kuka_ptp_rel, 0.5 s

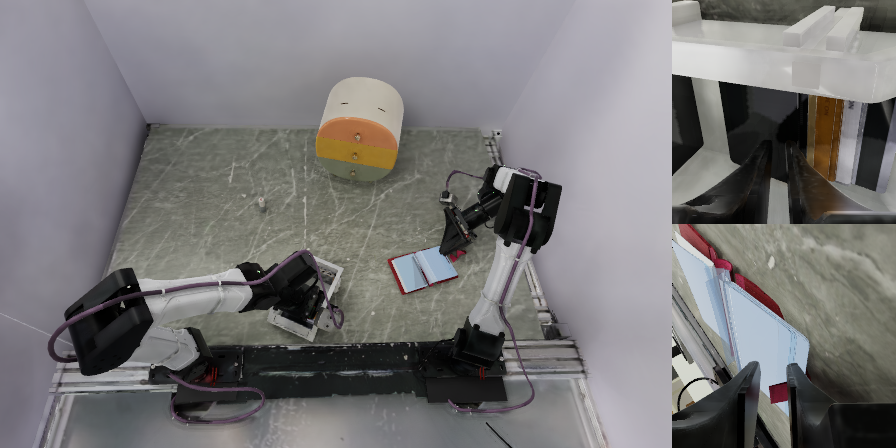R joints -18 137 94 -86 -39 -50, 291 -312 21, -25 76 -61, 18 -58 -80, 19. L joints -59 76 36 -22 6 58, 151 72 36, 14 -45 -88, -85 40 -33, 7. Camera -175 35 938, 51 -5 -86, -3 -100 4

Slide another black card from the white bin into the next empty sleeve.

R: GRIP(19.5)
L: PTP_REL {A1 0.00, A2 0.26, A3 0.29, A4 -0.22, A5 -0.05, A6 -0.10}
L: GRIP(8.4)
